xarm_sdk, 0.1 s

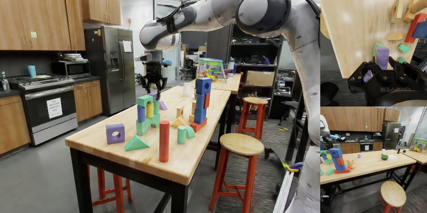R 680 -94 178, -3 0 -100, -97 -25 2, 53. Camera 88 582 399, 60 -74 -30, -77 -63 1
arm.set_servo_cartesian([680.3, -94.5, 177.8, 178.6, 0.6, -75.3])
arm.set_gripper_position(511)

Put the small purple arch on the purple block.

arm.set_servo_cartesian([679.9, -95.4, 174.7, 180.0, 0.1, -75.3])
arm.set_gripper_position(107)
